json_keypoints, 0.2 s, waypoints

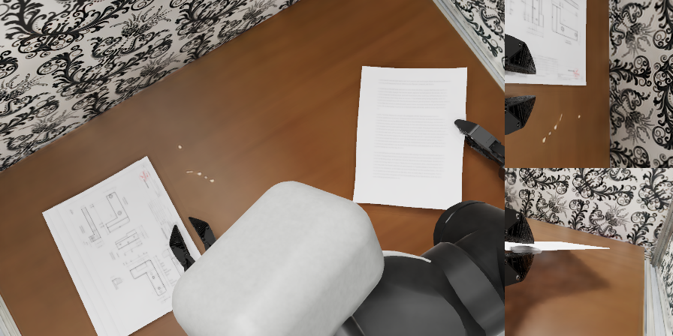R 176 -512 58, 94 17 -29, -24 -26 -93, 9. L 295 57 40, 89 -3 -45, -4 -100 0, 25. Camera 105 20 1130, 20 -12 -97, -53 -85 0
{"right": {"points": [62.6, -532.7, 92.7, 179.1, -508.6, 71.4, 172.2, -516.1, 44.7]}, "left": {"points": [188.2, 60.7, 94.7, 294.3, 34.8, 40.3, 296.0, 79.3, 40.5]}}

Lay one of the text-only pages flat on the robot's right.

{"right": {"points": [66.3, -531.6, 94.8, 182.1, -508.4, 71.2, 177.6, -513.7, 52.5]}, "left": {"points": [188.2, 60.8, 94.7, 294.3, 35.0, 40.3, 295.9, 79.3, 40.4]}}
